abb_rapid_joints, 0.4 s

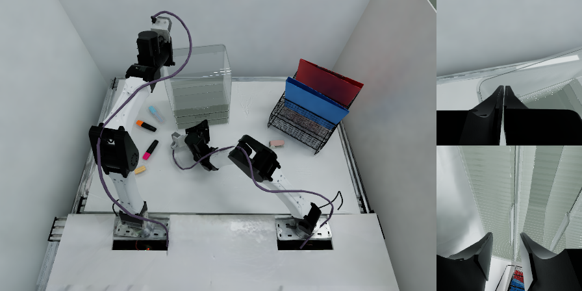R joints 52 143 85 38 45 -75, 439 82 50, 96 15 -25, 25 3 97, 32. L joints -6 111 109 -13 0 0, 579 201 339, 95 -17 -26, -18 -98 0, 0. Camera -166 17 965, 48 0 -88, 0 -100 0
T_ROB_R: MoveAbsJ [51.9,143.0,84.9,38.1,44.9,-74.7], vmax, fine, tool0;
T_ROB_R: g_MoveTo 32.2;
T_ROB_L: MoveAbsJ [-5.5,110.5,108.8,-12.8,0.2,0.3], vmax, fine, tool0;
T_ROB_L: g_MoveTo 0.0;

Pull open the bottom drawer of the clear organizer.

T_ROB_R: MoveAbsJ [51.8,142.6,85.9,36.8,45.4,-74.6], vmax, fine, tool0;
T_ROB_R: g_MoveTo 0.0;
T_ROB_L: MoveAbsJ [-5.6,111.0,108.4,-14.0,0.1,0.4], vmax, fine, tool0;
